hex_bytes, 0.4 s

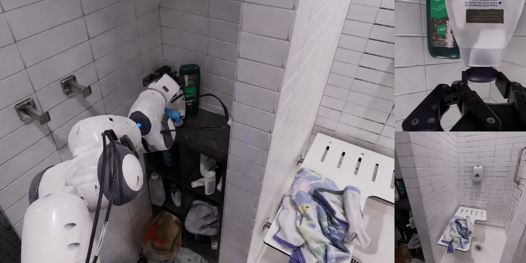R -104 552 1010, 16 9 98, -99 -1 16, 48. Camera 915, 0 63 78, 100 0 0

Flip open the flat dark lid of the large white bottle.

800806801800800800953
